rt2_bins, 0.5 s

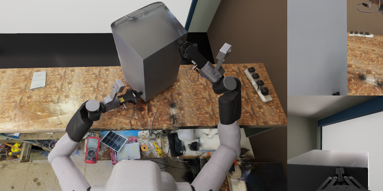R 559 -159 722, 61 73 31, 77 -64 0, 0. L 471 -2 445, 48 -82 -32, -86 -51 0, 0. Camera 79 -3 1207, 44 -2 -90, -2 -100 1

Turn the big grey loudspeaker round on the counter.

0 137 122 129 128 127 129 255 129 117 128 127 126 130 255
